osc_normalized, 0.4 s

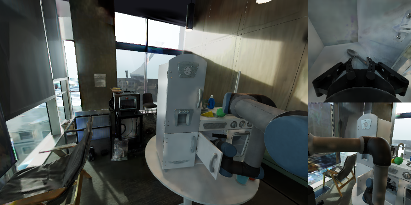R 637 -324 221, 78 -50 -38, -54 -84 0, 46. Camera 49 492 754, 88 -41 -23, -41 -91 3

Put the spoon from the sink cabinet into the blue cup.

[0.128, -0.077, -0.045, 0.000, 0.000, 0.000, -0.09]
